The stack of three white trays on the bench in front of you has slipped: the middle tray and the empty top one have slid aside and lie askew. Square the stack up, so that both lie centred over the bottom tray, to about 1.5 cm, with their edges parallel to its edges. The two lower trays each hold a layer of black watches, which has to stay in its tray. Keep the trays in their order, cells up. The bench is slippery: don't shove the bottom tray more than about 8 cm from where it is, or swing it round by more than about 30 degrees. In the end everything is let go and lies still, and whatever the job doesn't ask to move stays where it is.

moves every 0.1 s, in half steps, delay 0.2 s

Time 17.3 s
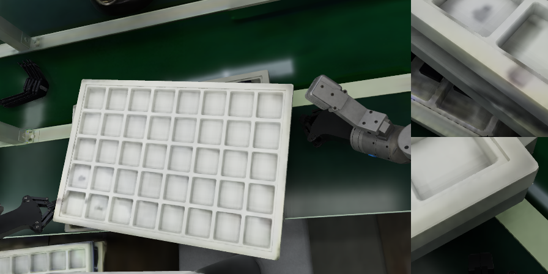C569 R502677300436562545557500582000e572581218 L363678261567561542554499416000e327582174

L492502501
L494502501
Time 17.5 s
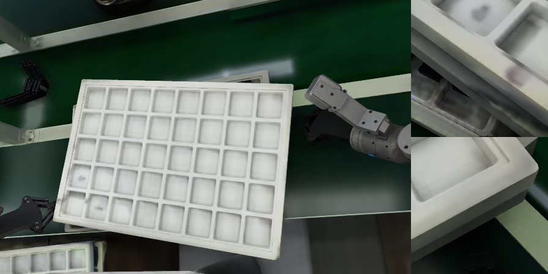C569 R502677300436562545557499582000e572581218 L363677261567561542554499416000e328583173

L494502501
L496502501
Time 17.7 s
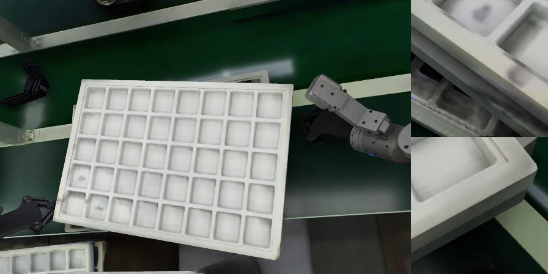C569 R502677300436562545557499582000e572581218 L362677261566561543554499416000e328583173

hold
hold
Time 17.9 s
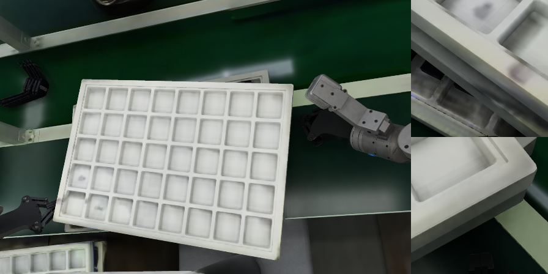C569 R502677300436562545557499582000e572581218 L362678261566562543555499416000e328583173

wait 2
R494510503 L504512501
R487520506500498502500 L510524500
R479514506 L518518499
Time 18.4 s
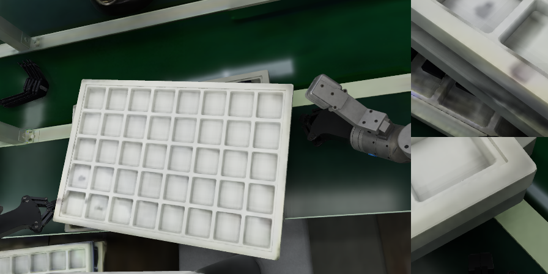C569 R502677301436562545557499582000e572582218 L362678261566562542555499416000e328583173

R476504504 L524504498
R476496500 L526494497
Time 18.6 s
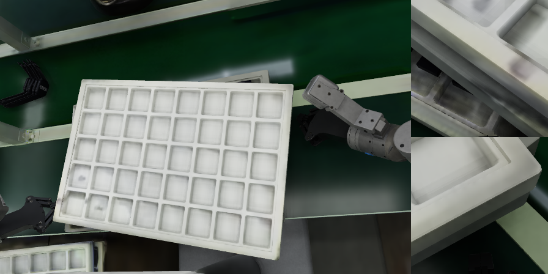C569 R501679302435562545557500582000e572584219 L363681261566562542555499416000e328584174

R476494500 L526492495
R482486499 L517488495
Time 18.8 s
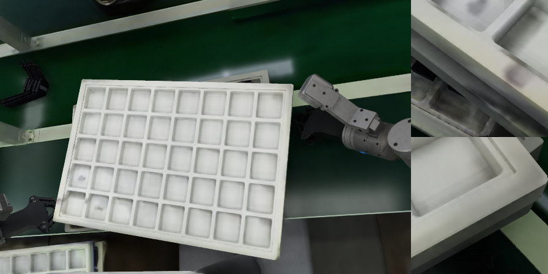C569 R499679302435562545557500582000e571586219 L365681261566562542554500416000e328584174

R484474499 L512482498
R479474506 L509480496
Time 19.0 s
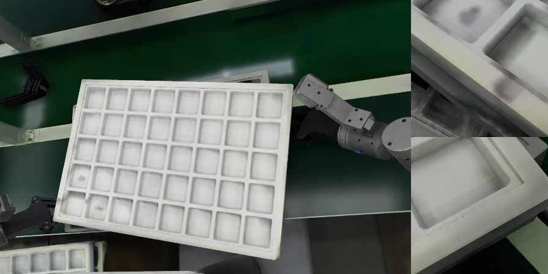C569 R497679302436562545557499582000e571586219 L366680261565563542555499416000e328584173

R475474517503494506500 L508480499504498497500e519508472
R464476535503490506500 L504484497504492497500e528512463
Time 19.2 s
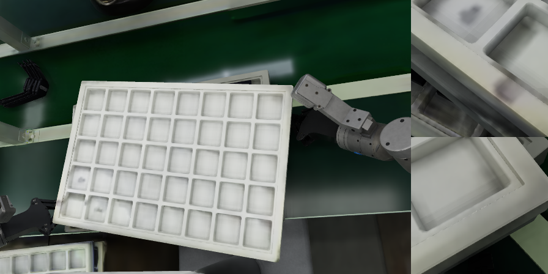C569 R497679301437564544557500582000e571585219 L366680260565564542555499417000e329583172

R458478548505488505500 L503484495506488497500
R453476555505486505500 L503484495506490497500
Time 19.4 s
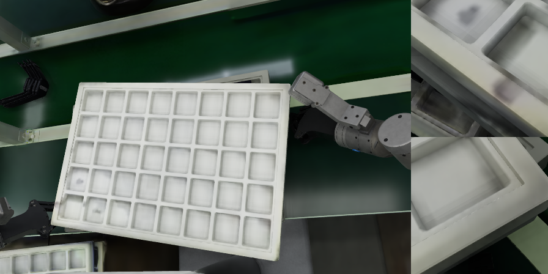C569 R496678303436564542555501583000e571586220 L366680259564564543556498417000e330583169

R453476553505486505500 L505486493504490497500
R453476553505486505500 L505486495504488497500e534512463
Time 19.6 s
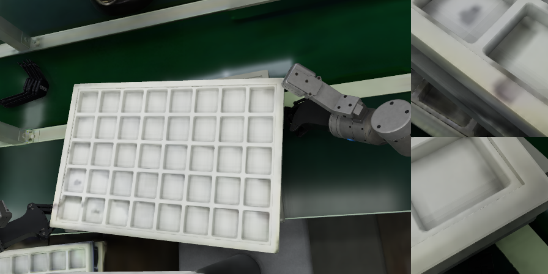C569 R493678307434564539552501585000e569590222 L365679257562564546560499420000e333584166

R450478551505486505500 L505486495504488497500e542516460
R450480549505486505500 L506488497506488497500
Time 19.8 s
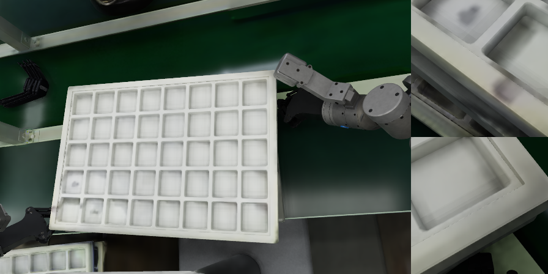C569 R490678311433564536548501588000e567594226 L364679256560564548563499423000e335584163

R449480548503486506500 L504484501506488497500
R456480538503488506500 L508486501506490497500
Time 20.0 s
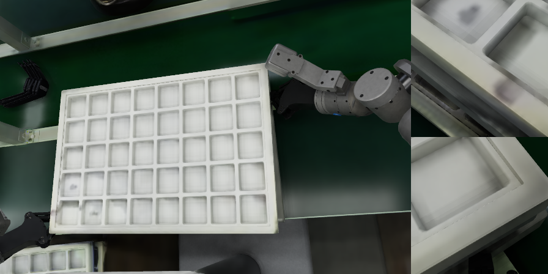C569 R487678315431564534545500589000e565597228 L364680254558564550566498425000e338585160

R464480529503490506500 L508486501506494497500e530514476
R476490514503494504500 L511492504e526524485
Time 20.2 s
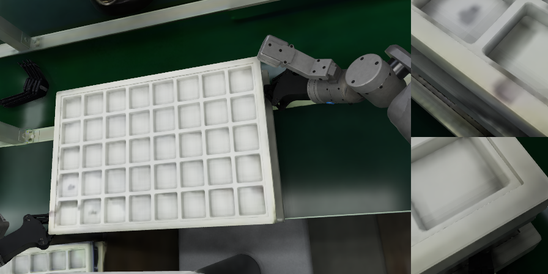C569 R483677320430564531540500591000e561601233 L363680253555564553570499429000e341585157

R481500507 L510498512
R489504504 L504502513
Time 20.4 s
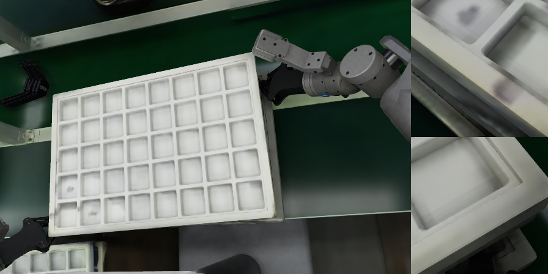C569 R481677322429564529538501592000e560602236 L363680252554564554571499430000e344586155

R492504501503498506500 L500502512
R506502501 L487502506
